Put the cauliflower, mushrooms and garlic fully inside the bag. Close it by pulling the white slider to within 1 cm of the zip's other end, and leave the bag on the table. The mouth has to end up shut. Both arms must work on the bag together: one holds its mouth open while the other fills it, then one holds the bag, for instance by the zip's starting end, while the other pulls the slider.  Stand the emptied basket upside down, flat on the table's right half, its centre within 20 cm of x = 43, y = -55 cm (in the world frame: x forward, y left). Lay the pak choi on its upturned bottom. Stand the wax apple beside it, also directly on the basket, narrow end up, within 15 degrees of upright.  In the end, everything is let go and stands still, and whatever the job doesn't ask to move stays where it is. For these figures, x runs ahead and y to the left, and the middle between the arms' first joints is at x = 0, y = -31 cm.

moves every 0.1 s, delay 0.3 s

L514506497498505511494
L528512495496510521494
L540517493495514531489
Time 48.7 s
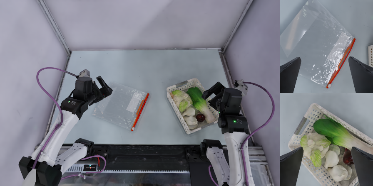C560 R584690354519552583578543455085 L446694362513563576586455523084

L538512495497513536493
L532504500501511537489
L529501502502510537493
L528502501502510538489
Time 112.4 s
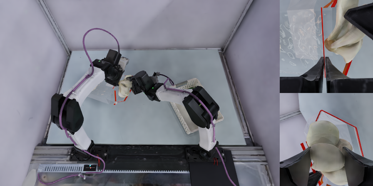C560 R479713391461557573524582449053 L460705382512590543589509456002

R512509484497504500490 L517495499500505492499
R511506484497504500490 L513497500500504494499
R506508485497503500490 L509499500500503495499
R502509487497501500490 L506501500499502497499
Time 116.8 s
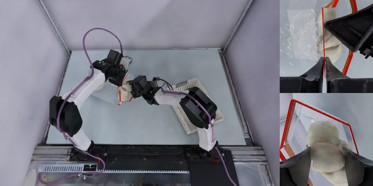C560 R476719389463559572523581446053 L467702381524587543587501451002

R500510498497497496490 L501499497
R501509498497497496490 L501499497
R501509498497497496490 L501499497
R501509498497498496490 L501499497
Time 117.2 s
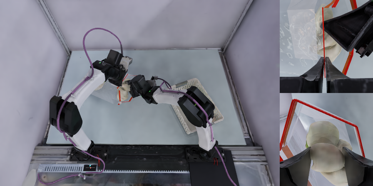C560 R475720390462559571524581446053 L466702381523587544587501451002

R501509498497498497490 L501499497
R502508498498499497490 L501499497
R502507498 L501499498
R502506498 L501499498
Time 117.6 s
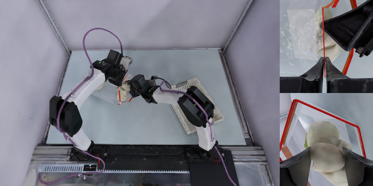C560 R475720390462560570526580446053 L466702381523587543587501451002

R503506498 L501499498
R503506498 L501499498
R503505498 L501499499
R503505498 L501499499
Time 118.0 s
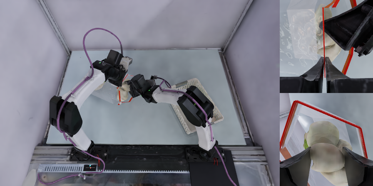C560 R475721390461560570527580446053 L466702381523587543587501451002

R503504499
R502504499
R502504499
R502503499
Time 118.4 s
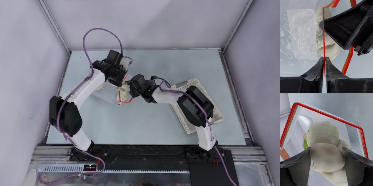C560 R475721389462561569527579445053 L466702381524587543587501450002

R502503499
R501502500
hold
hold
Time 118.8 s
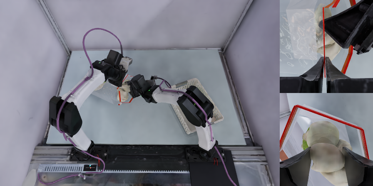C560 R475722389462562569528579445053 L466702380524587542587500450002

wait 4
R501500500500500500514
R501500500500500500506
hold
L499499502
R499497501 L499499502
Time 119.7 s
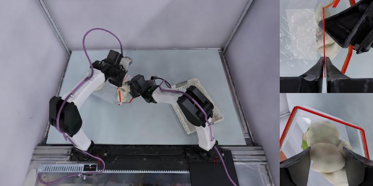C560 R475722389463562569529578445061 L467702380525587542587499450003

R499497501 L499499502
R499497501 L499499502
R499497501500500502506 L499499502
R499497501500500502506 L499499502
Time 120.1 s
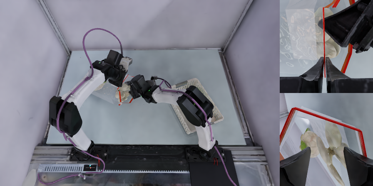C560 R476723389463562569529578445059 L467702380525587542587499450003

R499497501500500502505 L499499502
L499499502
L499499502
L499499502
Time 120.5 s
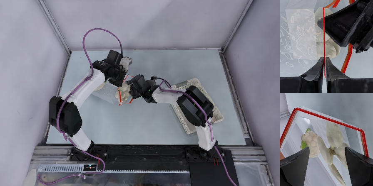C560 R475722389463562569529579445063 L467702380525587542587499450003

R506488488 L499499502
R512478476
R518467464 L500499502
R518454460
R517449460502500501500 L499498502
R515449462504499502500 L498496503
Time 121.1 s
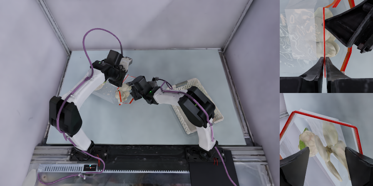C560 R480722385464564568529577443063 L467702380525587542587499450003

R522456469507496498500 L496492504
R529463477509493495500 L493488505
R538471488513486490500 L491483507500501499499
R543477495517479486500 L489480507
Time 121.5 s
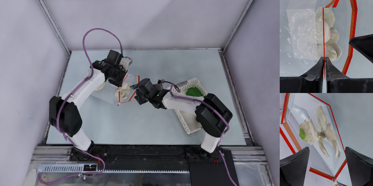C560 R486711373462564567531577444064 L466702380524587542587499451002

R548482501520473483500 L489480506498502499499
R546483502522468481500 L489482505497503500499
R540480502524463481500 L490485504496504500499
R536477502526461482500 L491488504495505500499
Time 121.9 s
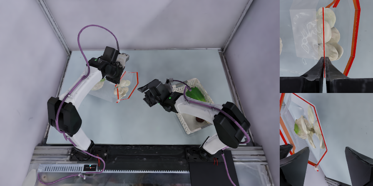C560 R505710370463564567551575457064 L462695383525586545589499454001

R536477502527459482496 L495496502495505500499
R536478501527459481500 L499502499495505501499
R537479501527458481495 L502507498495505501499
R537481499527458480500 L503507498496505501499
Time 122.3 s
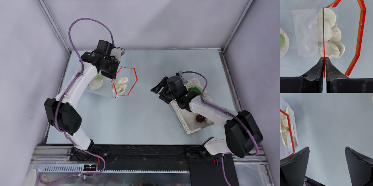C560 R522709372456562565573567485062 L459689385526585545589497455001

R539485497526458479500 L503506500497504501499
R539486496525457478500 L503506500497504501499
R536489496524459479500 L503505501497503501499
R533489499524460481500 L501503501
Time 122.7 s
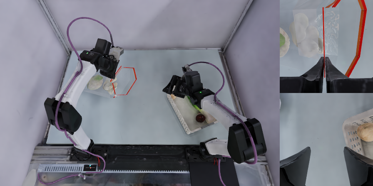C560 R538709374449560561584550520059 L459690385526586543588497453001

R521497502523465486500
R513507505520470490500
R501523505515478494500
R495537504511484498500
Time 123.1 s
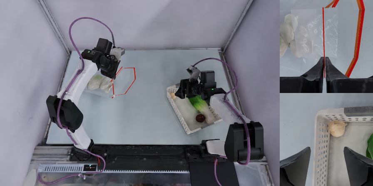C560 R552712373444563554582530549059 L459691385526588540587496451001

R492525505510489500500
R492504512512492502500
R492483518514494502500
R492478519514494503500
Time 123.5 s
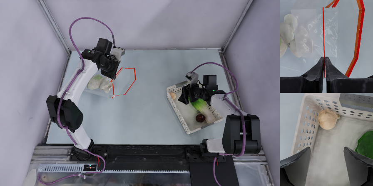C560 R554727369441566547576527559059 L459691385527588540587496451001

R492480514511495503500
R492481512510495503500
R493483510508496503500
R495486508506497502500
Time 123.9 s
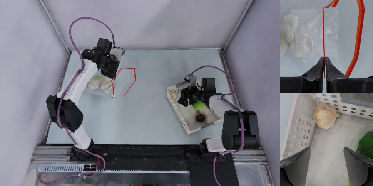C560 R553726371440563549575523562059 L459691385527588540587496451001

R497488506505498501500
R498490505503499500500
R499492504
R500496503
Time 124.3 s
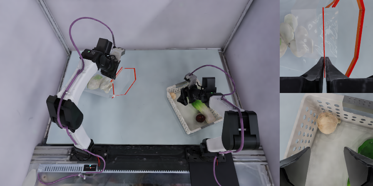C560 R552724372437559550573522565059 L459691385527588540587496451001

hold
R501503498
R501503498
R501503498
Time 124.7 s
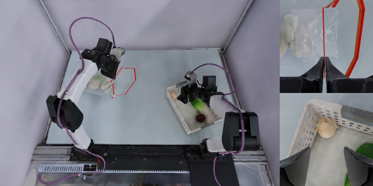C560 R552722374437558552573520566059 L459691385527588540587496451001

R501503498
R501503498
R501503498
R501503498
R501502499
R501502499
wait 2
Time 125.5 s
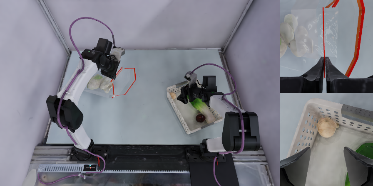C560 R552722374437558551573521566059 L459691385527588540587496451001

hold
R494511503
R487522506
R483530508
R482535508
R486531508
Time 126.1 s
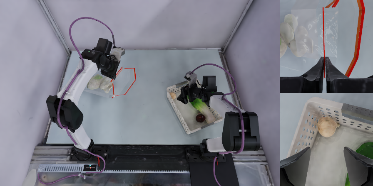C560 R550724375437559551572520567059 L459691385527588540587496451001

R489524511501503501500
R492519513502502501500
R494517512502502501500
R496512508
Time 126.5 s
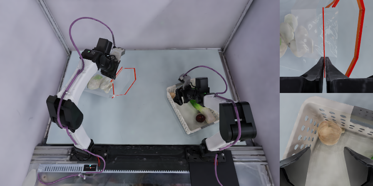C560 R546732376437560549571521567059 L459691385527588540587496451001

R496509507
R495507507
R495509508
R496509506
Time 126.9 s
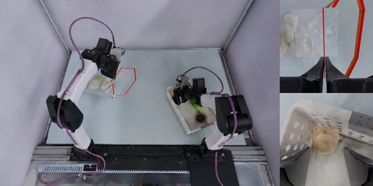C560 R545735379437559550572520567059 L459691385527588540587496451001

R495505505500502501493
R494505502499502501493
R493505500498502501490
R493505500498502501494
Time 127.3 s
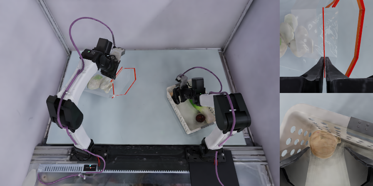C560 R544737381436558551571519567057 L459691385527588540587496451001

R494505500498502501494
R495505501
R496504501499502501489
R497504501499501500490
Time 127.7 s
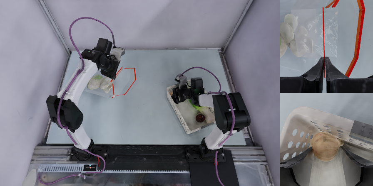C560 R542737381436558551572520567047 L459691385527588540587496451001

R497504501499501500475
R498504501499501500481
R498504501499501500484
R498503501499501500485
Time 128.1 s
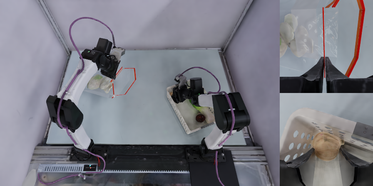C560 R542737381436558551572520567035 L459691385527588540587496451001

R499503500499501500485
R500503499
R500503499
R500503498
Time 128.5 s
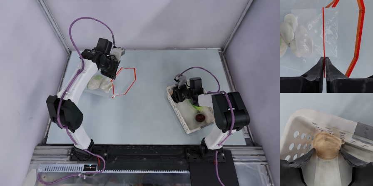C560 R541737381437558551572520567035 L459691385527588540587496451001

R501503498
R501503498
R501503497
R501503498
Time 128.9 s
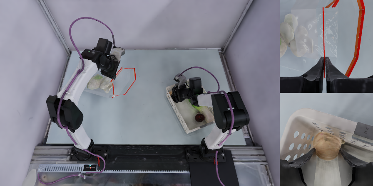C560 R541737382437558551572520566035 L459691385527588540587496451001

R501503498
R501503498
R501503498
R501503498
R501503498
R501503497
R501503498
R506496496
R512488495
R517481493
R519474491
R514474494
R506476499504497502490
R499480501505496502490
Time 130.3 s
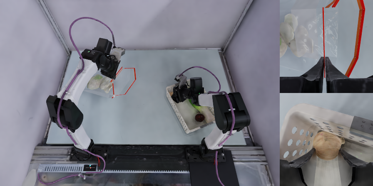C560 R546736379439562550575522563035 L459691385527588540587496451001

R497482502506496503490
R497481504507496503490
R497480505507496503490
R498482505507496502490
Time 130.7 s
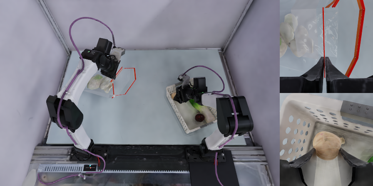C560 R547735378440563549575523562035 L459691385527588540587496451001

R498486504505497502490
R499493503503498501490
R499498501
hold
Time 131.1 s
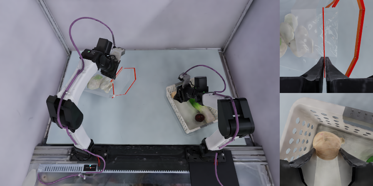C560 R546731379437559551573521565035 L459691385527588540587496451001

hold
hold
R498480498496506506490
R495460496492511512490
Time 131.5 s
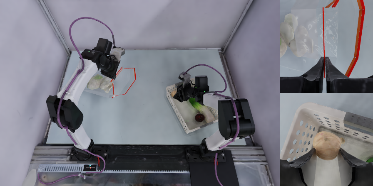C560 R546730379436558550572521566035 L459691385527588540587496451001

R491441493489516517490
R488433492487519521490
R479443488482520523490
R470457485478520525490
R454472486475521525490
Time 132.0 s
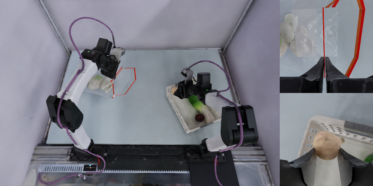C560 R545714380436552556575530559035 L459691385527588540587496451001

R443478489475522525490
R437479495477525524490
R436476502480528524490
R436472509483531525490
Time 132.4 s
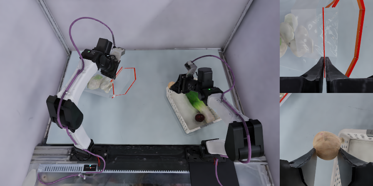C560 R532701374432547556572556541035 L459691385527588540587496451001

R436470514485533525490
R437474519485533525490
R439479522485533524490
R445485527487531522490
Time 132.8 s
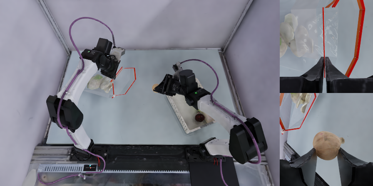C560 R509694369431545557564575518035 L459691385527588540587496451001

R449489531489530521490
R454495537491526518490
R457500541493524516490
R473500533496519512490
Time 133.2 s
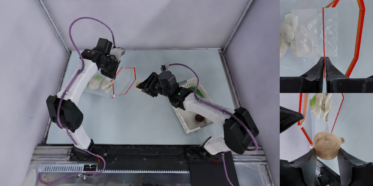C560 R489690370436543564551586493034 L459691385527588540587496451001

R487499523499514508490
R498496514501511506490
R500494511502509504490
R499494510503507504490
